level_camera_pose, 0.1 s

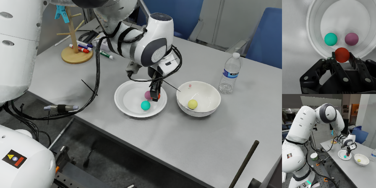R 63 715 727, 0 100 1, 26 -1 96, 40. Camera 730, 0 70 72, 100 0 0
R516679432500600501526499596040

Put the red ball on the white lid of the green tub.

R515670431500600500526500596040
